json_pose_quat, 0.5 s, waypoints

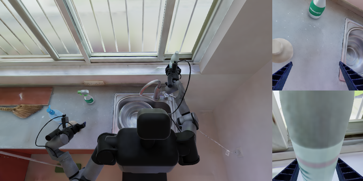R 706 -261 415, 96 -11 -24, -11 -99 0, 64. L 197 489 377, 65 -11 -75, 21 -92 32, 99. Camera -132 39 1575, 45 2 -89, 0 -100 -2
{"right": {"position": [0.706, -0.261, 0.415], "rotation": [0.037, 0.787, -0.043, 0.614], "gripper": 0.064}, "left": {"position": [0.197, 0.489, 0.377], "rotation": [0.118, 0.923, 0.158, 0.330], "gripper": 0.099}}

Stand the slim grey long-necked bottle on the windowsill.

{"right": {"position": [0.708, -0.259, 0.417], "rotation": [0.039, 0.784, -0.047, 0.618], "gripper": 0.024}, "left": {"position": [0.141, 0.567, 0.360], "rotation": [-0.022, 0.924, 0.056, 0.377], "gripper": 0.100}}
